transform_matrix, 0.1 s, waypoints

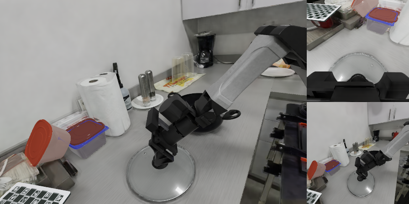R 444 322 52, 63 46 -63, 59 -81 0, 42. Camera 174 592 466, 61 -65 -44, -77 -63 -13
matrix: 0.509 0.587 0.630 0.444 0.370 -0.810 0.456 0.322 0.777 0.001 -0.629 0.052; gripper: 0.042

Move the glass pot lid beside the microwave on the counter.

matrix: 0.513 0.582 0.631 0.444 0.368 -0.813 0.451 0.322 0.776 0.000 -0.631 0.082; gripper: 0.000
